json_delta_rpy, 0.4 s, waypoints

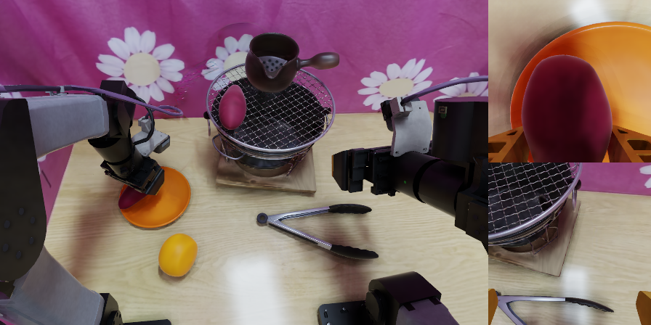R 214 -208 215, 76 7 -65, 9 -100 0, 92. L 304 202 36, 13 -8 -99, -50 -86 0, 48. Camera -49 44 585, 58 -10 -81, -9 -99 6

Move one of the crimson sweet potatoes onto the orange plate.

{"right": {"position": {"x": 0.1, "y": 0.0, "z": 0.2}, "rotation": {"roll": 0.0, "pitch": 0.0, "yaw": -0.1}, "grip": 1.00}, "left": {"position": {"x": 0.0, "y": -0.1, "z": -0.3}, "grip": 0.66}}
